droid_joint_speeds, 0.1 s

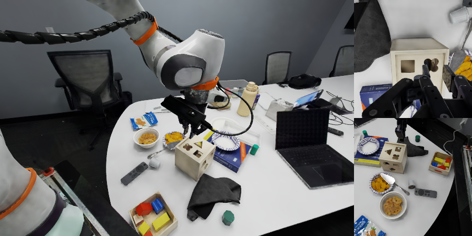R joints -5 1 -16 -141 10 140 -23, 448 -153 265, 1 11 -99, 12 99 11, 26. Camera 78 -348 644, 67 45 -59, 58 -82 2

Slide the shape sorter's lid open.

[-0.04, 0.50, 0.08, 0.21, 0.33, 0.24, -0.29, 0.75]
